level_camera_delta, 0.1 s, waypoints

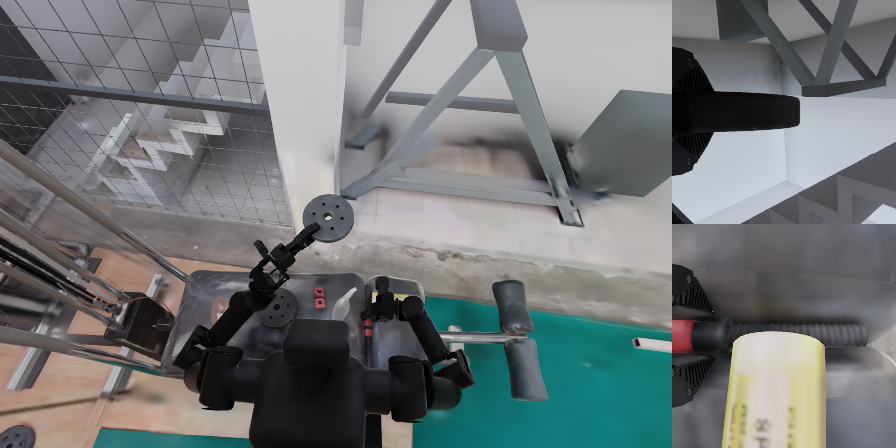R 170 1417 433, -22 97 10, 97 22 -4, 37. L -50 939 591, 74 -16 65, -9 -99 -14, 27. Camera 1400, 1 84 55, 100 -2 0

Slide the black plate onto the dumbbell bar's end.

R500504499500500500496 L500500500500500500473
